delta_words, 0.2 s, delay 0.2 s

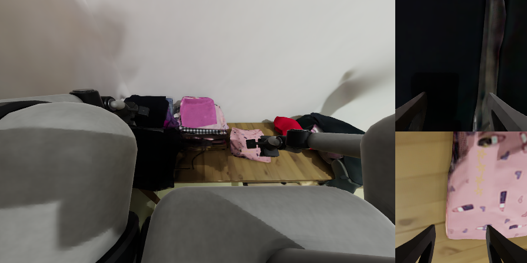R 349 509 348, 3 96 28, 8 -28 96, 48. L -328 375 450, 1 91 41, -2 41 -91, 57. Base. Camera 624, 0 71 70, 100 0 0

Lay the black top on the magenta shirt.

R open 1 L left 1 down 13 away 4 tipaway 0 close 3 B500500502
